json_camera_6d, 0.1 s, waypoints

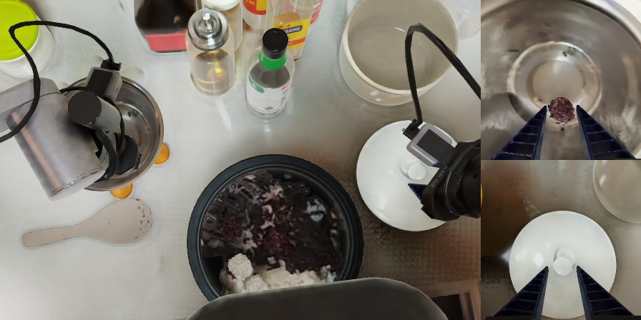R 273 22 928, -34 -9 94, 61 -78 14, 43. L -196 -8 936, 4 2 100, 98 22 -4, 43. Camera 956, 0 -19 -98
{"right": {"position": [0.273, 0.022, 0.928], "rotation": [-0.721, -0.617, -0.314, 0.606, -0.782, 0.145], "gripper": 0.043}, "left": {"position": [-0.196, -0.008, 0.936], "rotation": [0.218, -0.976, 0.008, 0.975, 0.218, -0.042], "gripper": 0.043}}

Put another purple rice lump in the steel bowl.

{"right": {"position": [0.273, 0.022, 0.928], "rotation": [-0.718, -0.623, -0.311, 0.612, -0.777, 0.143], "gripper": 0.044}, "left": {"position": [-0.197, -0.008, 0.935], "rotation": [0.214, -0.977, 0.008, 0.976, 0.214, -0.036], "gripper": 0.043}}
